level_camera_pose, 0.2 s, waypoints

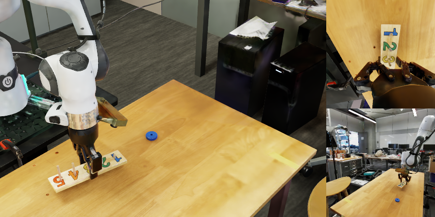R -207 853 896, 0 100 -2, 56 -1 -83, 55. Camera 898, 0 58 81, 100 0 0
R448713474500600498556499417055

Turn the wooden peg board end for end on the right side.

R440712466500600501513501401021
